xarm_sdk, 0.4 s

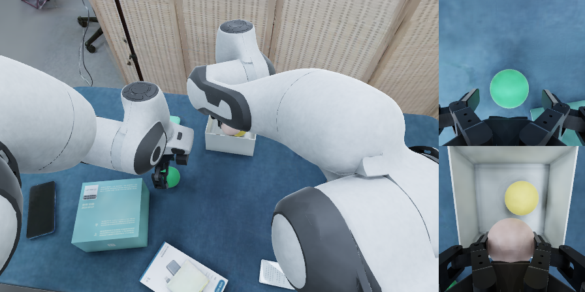R 675 55 109, -1 0 -100, 1 -100 0, 51. L 507 214 67, -1 0 -100, -100 -6 1, 85. Camera 155 -2 785, 54 10 -84, 17 -99 -1
right.set_servo_cartesian([675.1, 54.6, 109.2, -179.9, 0.6, 0.6])
right.set_gripper_position(507)
left.set_servo_cartesian([506.6, 213.7, 66.8, 179.6, -0.1, -86.4])
left.set_gripper_position(850)

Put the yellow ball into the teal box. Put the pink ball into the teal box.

right.set_servo_cartesian([677.3, 54.7, 48.2, -180.1, 0.2, 0.6])
right.set_gripper_position(106)
left.set_servo_cartesian([507.5, 213.6, 29.6, 179.8, 0.0, -86.4])
